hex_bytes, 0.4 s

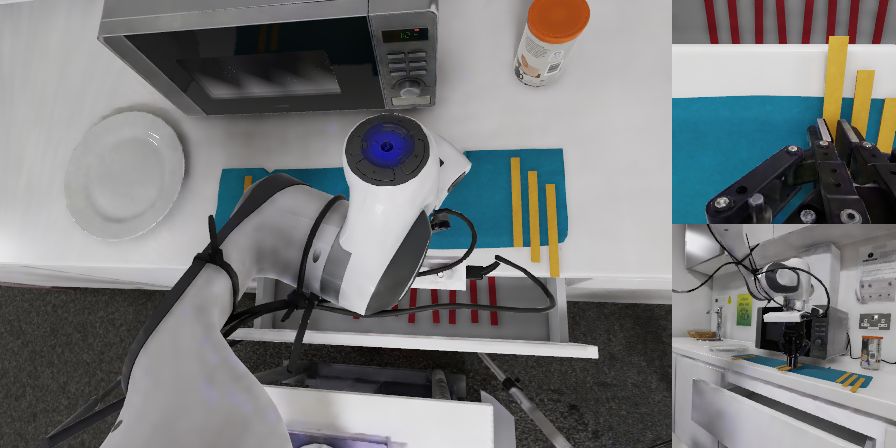R -31 693 141, 0 100 0, -100 0 4, 12. Camera 714, -19 96 22, 98 20 0

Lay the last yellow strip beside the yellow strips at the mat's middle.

800800800800800800B53
